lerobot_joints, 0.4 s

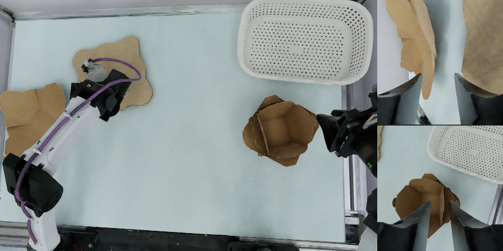R joints -30 89 94 -52 -45 -23, 373 -395 311, 78 36 -51, 31 -93 -18, 28. L joints -23 141 114 -75 -56 -30, 421 266 65, 22 80 -56, 12 -59 -80, 48. Camera 295 -193 872, 10 13 -99, 2 -99 -13
{"right_j1.pos": -30.4, "right_j2.pos": 88.6, "right_j3.pos": 94.4, "right_j4.pos": -51.9, "right_j5.pos": -44.6, "right_j6.pos": -23.5, "right_grip.pos": 32, "left_j1.pos": -23.5, "left_j2.pos": 140.8, "left_j3.pos": 113.6, "left_j4.pos": -74.8, "left_j5.pos": -55.8, "left_j6.pos": -29.9, "left_grip.pos": 55}

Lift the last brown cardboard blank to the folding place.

{"right_j1.pos": -30.4, "right_j2.pos": 88.9, "right_j3.pos": 94.6, "right_j4.pos": -52.0, "right_j5.pos": -44.4, "right_j6.pos": -23.6, "right_grip.pos": 32, "left_j1.pos": -23.7, "left_j2.pos": 140.4, "left_j3.pos": 113.4, "left_j4.pos": -76.2, "left_j5.pos": -55.7, "left_j6.pos": -29.3, "left_grip.pos": 55}
